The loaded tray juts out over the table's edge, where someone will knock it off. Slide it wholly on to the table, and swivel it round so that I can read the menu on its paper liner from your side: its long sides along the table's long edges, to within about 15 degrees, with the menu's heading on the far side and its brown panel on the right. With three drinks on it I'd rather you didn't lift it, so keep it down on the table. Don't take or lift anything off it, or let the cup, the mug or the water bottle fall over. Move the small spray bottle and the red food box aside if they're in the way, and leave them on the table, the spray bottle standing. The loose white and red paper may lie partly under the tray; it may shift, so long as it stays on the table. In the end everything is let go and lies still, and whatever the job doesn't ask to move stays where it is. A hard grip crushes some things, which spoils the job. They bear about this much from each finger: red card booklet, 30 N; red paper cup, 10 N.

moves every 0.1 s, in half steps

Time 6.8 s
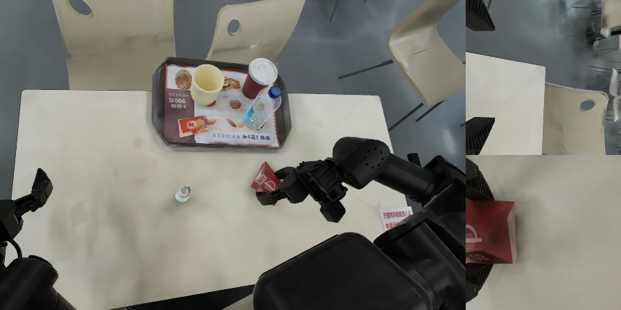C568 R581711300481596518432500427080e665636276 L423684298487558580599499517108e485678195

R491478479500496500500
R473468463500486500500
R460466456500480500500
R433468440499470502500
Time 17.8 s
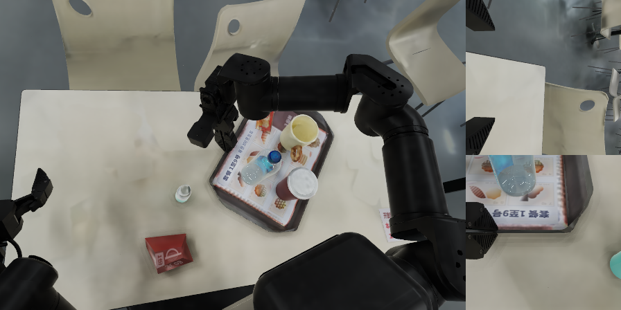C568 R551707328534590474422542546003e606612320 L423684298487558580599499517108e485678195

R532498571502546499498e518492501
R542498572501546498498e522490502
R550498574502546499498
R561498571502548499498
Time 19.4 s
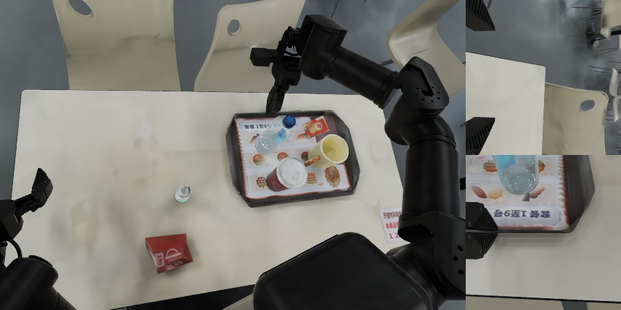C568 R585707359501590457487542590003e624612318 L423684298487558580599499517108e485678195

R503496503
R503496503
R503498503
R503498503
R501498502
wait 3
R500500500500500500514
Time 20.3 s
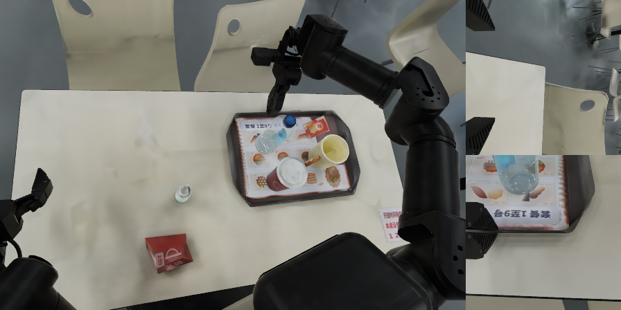C568 R586707360501590457487543590004e624612318 L423684298487558580599499517108e485678195

R500504500500500500512
R499502502500500500523
R499498502500500500518
R495480509500500500520
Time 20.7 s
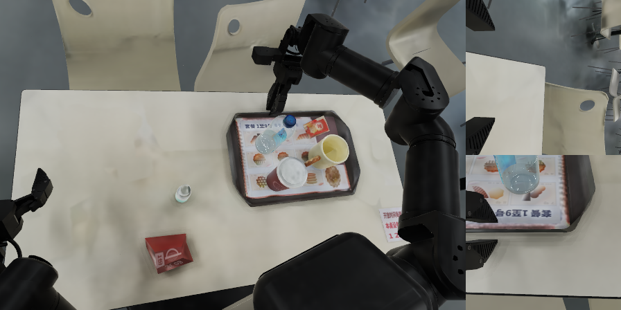C568 R586706360501590457488543590027e624612318 L423684298487558580599499517108e485678195

R495464517500500500512
R496446528502498501515
R497436532502498501511
R495438532502500501513
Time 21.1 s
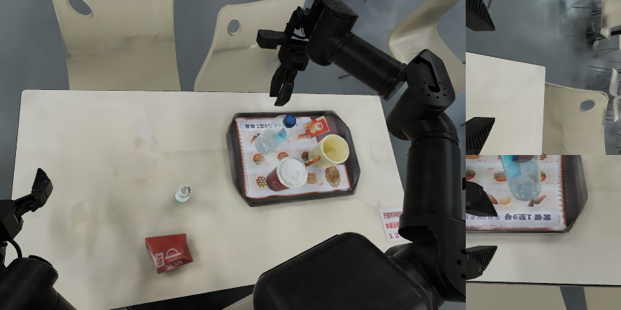C568 R586696365500590457488543590042e623608319 L423684298487558580599499517108e485678195

R496446528500500500509
R499462518500498500505
R498476514
R498492506e489484503
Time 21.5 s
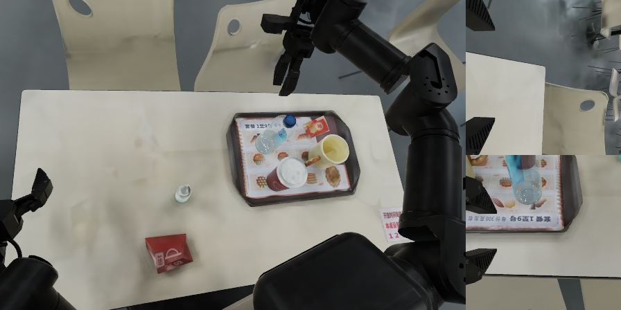C568 R586687369500590457488543590050e620605320 L423684298487558580599499517108e485678195

Re491486502
R504502501
hold
hold
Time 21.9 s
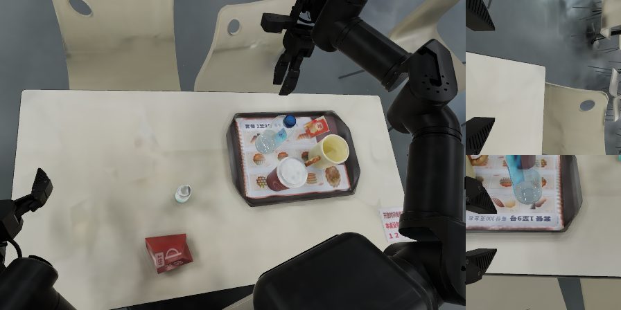C568 R586687370500590457488542590050e619604320 L423684298487558580599499517108e485678195

hold
hold
hold
hold
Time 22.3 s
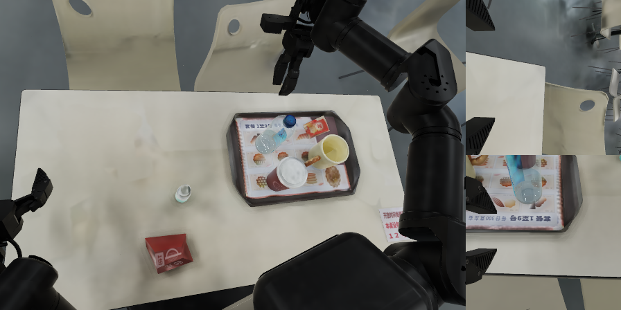C568 R586687370500590457488542590050e619604320 L423684298487558580599499517108e485678195

hold
hold
hold
hold
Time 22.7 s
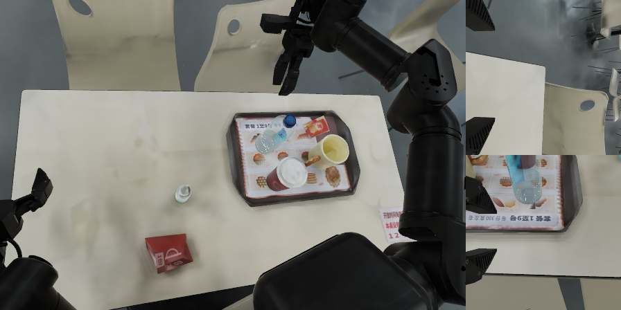C568 R586687370500590457488542590050e619604320 L423684298487558580599499517108e485678195

hold
hold
hold
hold
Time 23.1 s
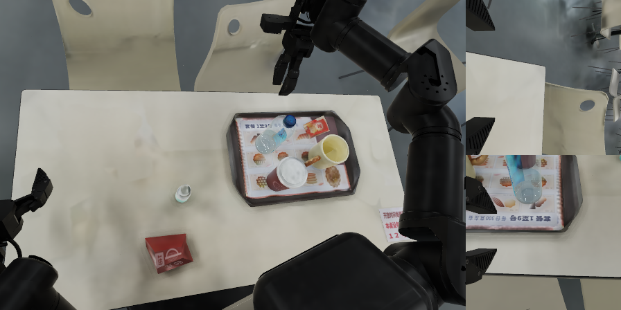C568 R586687370500590457488542590050e619604320 L423684298487558580599499517108e485678195

done
